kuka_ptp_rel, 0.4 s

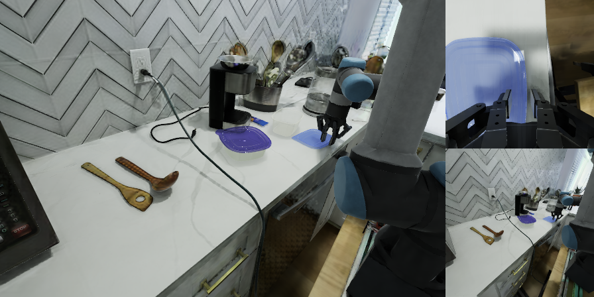R joints -239 -74 124 -141 -90 36, 358 -333 24, 0 -1 -100, -100 9 0, 26. Camera 86 547 477, 58 -61 -54, -70 -71 5

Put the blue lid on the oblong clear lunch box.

PTP_REL {A1 0.03, A2 -0.06, A3 0.11, A4 -0.33, A5 -0.02, A6 -0.01}
GRIP(0.2)
